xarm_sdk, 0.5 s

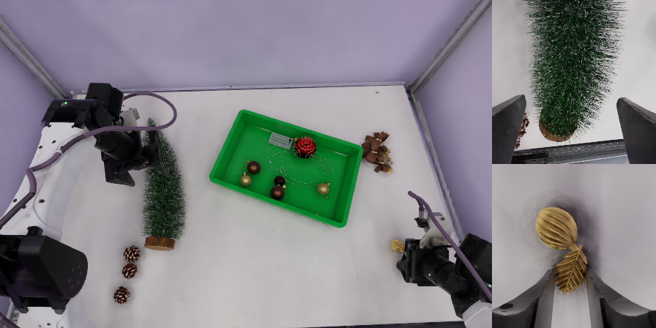R 201 -404 17, 48 -2 -88, -3 -100 1, 29. L 428 238 113, 9 -18 -98, 21 -96 20, 87. Camera 153 3 758, 41 -2 -91, -4 -100 0
right.set_servo_cartesian([200.6, -403.6, 17.2, 179.6, -28.7, -1.6])
right.set_gripper_position(278)
left.set_servo_cartesian([427.7, 237.6, 113.3, 168.6, -3.0, 12.8])
left.set_gripper_position(846)

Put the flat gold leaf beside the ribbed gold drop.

right.set_servo_cartesian([202.0, -404.1, 20.2, 179.8, -28.9, -1.6])
right.set_gripper_position(391)
left.set_servo_cartesian([427.8, 237.6, 113.4, 168.5, -3.0, 12.8])
